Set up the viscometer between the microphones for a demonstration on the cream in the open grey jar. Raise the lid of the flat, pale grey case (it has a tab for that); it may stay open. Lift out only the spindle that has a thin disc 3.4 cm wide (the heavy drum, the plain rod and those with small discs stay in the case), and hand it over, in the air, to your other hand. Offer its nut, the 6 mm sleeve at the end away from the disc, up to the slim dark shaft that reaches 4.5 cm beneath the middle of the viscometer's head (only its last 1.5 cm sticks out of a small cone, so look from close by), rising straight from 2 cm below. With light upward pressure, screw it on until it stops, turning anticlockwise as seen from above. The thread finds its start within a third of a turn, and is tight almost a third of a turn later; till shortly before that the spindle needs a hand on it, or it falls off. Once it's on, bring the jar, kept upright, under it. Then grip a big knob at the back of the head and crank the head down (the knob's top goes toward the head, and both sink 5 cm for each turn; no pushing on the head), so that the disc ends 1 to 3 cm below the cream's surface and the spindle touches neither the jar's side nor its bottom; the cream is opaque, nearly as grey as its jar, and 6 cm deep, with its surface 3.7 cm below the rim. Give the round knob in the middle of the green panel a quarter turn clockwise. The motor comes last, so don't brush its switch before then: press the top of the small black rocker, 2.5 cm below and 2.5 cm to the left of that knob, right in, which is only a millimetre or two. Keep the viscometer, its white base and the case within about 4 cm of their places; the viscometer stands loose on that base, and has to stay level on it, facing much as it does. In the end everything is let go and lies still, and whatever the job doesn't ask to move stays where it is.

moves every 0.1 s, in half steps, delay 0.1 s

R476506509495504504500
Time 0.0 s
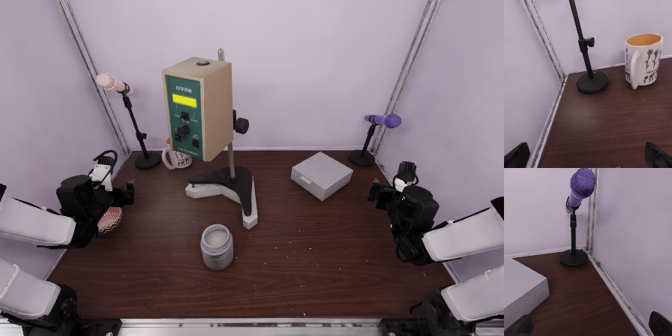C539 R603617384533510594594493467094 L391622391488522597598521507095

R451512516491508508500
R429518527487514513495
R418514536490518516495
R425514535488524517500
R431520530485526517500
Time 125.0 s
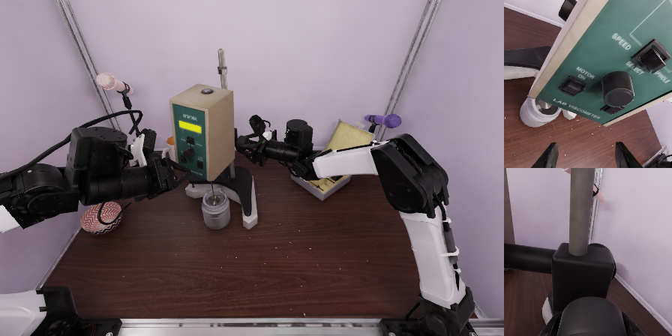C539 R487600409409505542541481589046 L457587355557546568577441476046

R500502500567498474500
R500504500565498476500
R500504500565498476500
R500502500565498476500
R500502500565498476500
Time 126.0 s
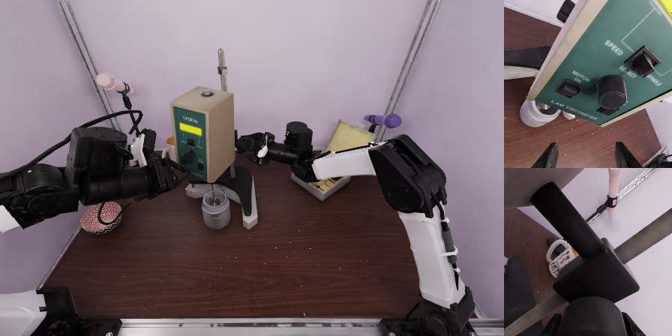C539 R487602410410504542522419555047 L457587355557546568577440476046

R500502500565498476500
R500502500565498476500
R500502500564498477500
R500502500564498477500
R500502500564498477500
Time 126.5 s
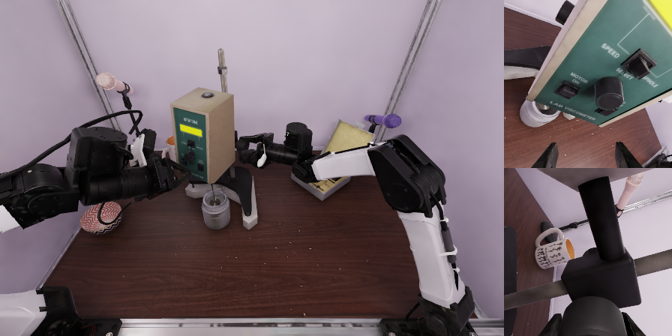C539 R487602410409505542507403525047 L457587355557546568577441476046

R500504500564498477500
R500502500565498476500
R500504500565498476500
R502502499565498476500
R502502499564498477500
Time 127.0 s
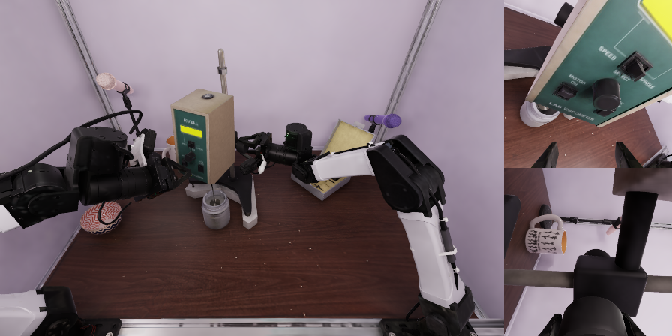C539 R487603410409505542491401491046 L457587355557546568577441476046

R502502499549500484525
R502500499534500491526
R500500500519500498518
R500500500510500500500
hold
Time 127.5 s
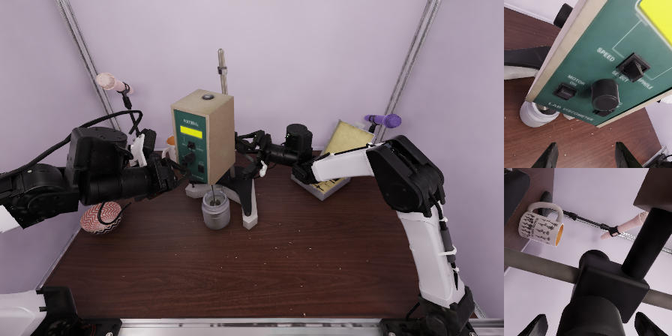C539 R488603410409503542482407469071 L457587355557546568577441476046

hold
hold
R500504500457500520500
R500502500413500539500
R500500500375500555500
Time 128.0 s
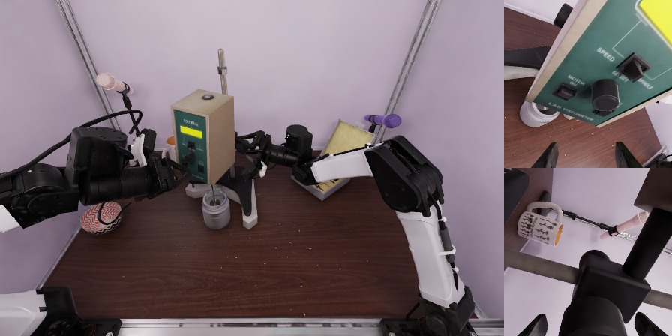C539 R488604410409502542485405473071 L457587355557546568577441476046

R500498500354500567500
R500500500343500570500
R500500500337500573500
R500500500333500574500
R500500500331500575500
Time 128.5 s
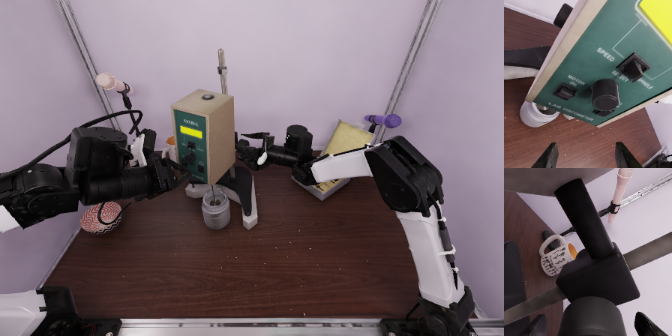C539 R487603410409502542521416550071 L457587355557546568577441476046

R500500500331500575500
R500500500330500576500
R500500500330500576500
R500500500328500577500
R500500500328500577500
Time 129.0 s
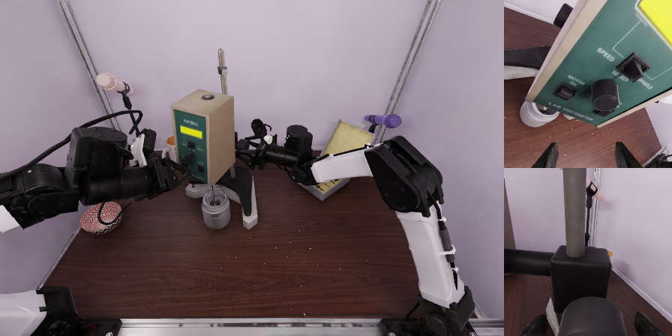C539 R487603410409503542542501591071 L457587355557546568577441476046

R500500500328500577500
R500500500328500577500
R500498500328500577500
R500498500372500558500
R500498500415500538500
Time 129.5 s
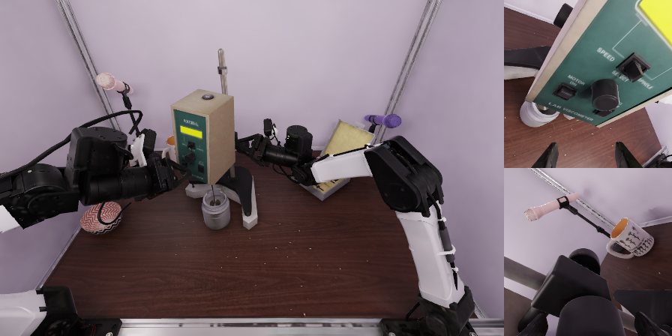C539 R488603410409503541524586546071 L457587355557546568577441476046

R500498500452500521500
R500498500473500511500
R500498500485500507500
R500498500491500505500
R500498500494500502500
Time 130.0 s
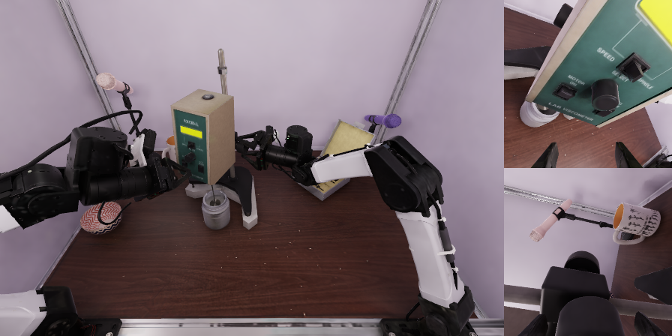C539 R488603410409503541513597521071 L457587355557546568577441476046

hold
hold
hold
R500498500458500518500
R500498500415500538500
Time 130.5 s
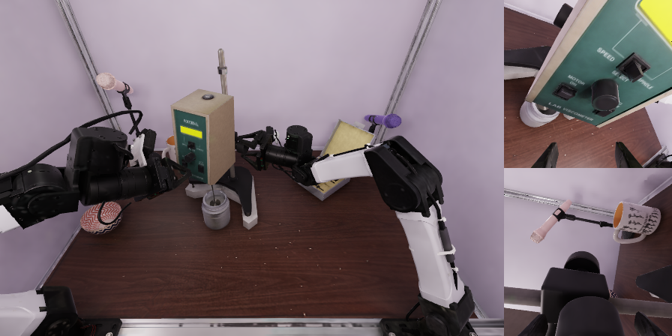C539 R488603410409503541511598517071 L457587355557546568577441476046

R500498500421500536495
R500498500445500524495
R500498500472500513492
R500498500487500506492
R500498500493500503492
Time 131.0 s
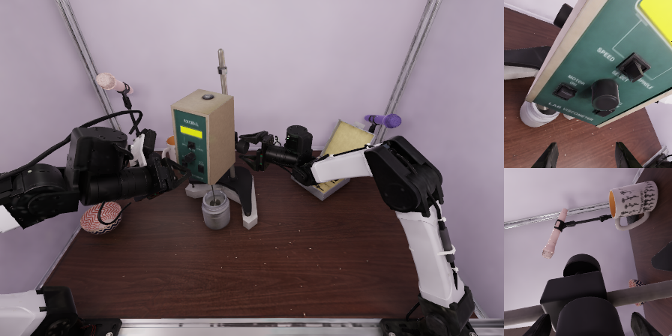C539 R488603410409503541496599484063 L457587355557546568577441476046

R500498500497500503492
R500498500500500500492
R500498500502500499492
R500498500502500499492
R500498500502500499492
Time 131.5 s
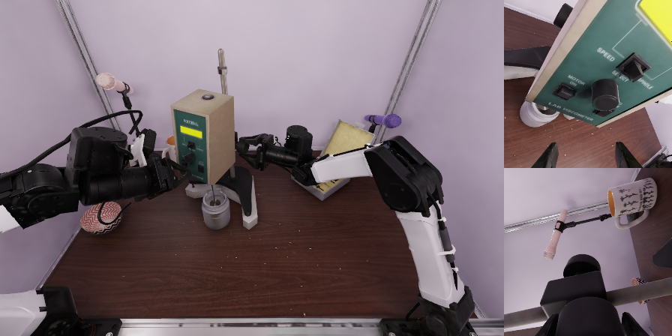C539 R488603410409503541494598481049 L457587355557546568577441476046

R500500500502500499492
R500502500500500500492
R500502500500500500495
R500502500499500498495
R501502502517500492506
